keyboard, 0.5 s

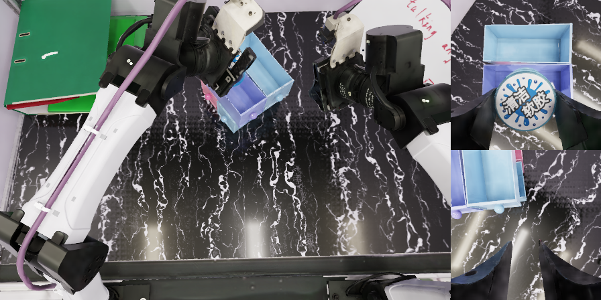R 191 560 294, -36 69 63, 87 1 49, 30. L 6 519 327, 62 59 52, 60 8 -80, 62. Camera 762, -1 96 27, 100 1 0

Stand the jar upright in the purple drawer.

R> w1 L> x41
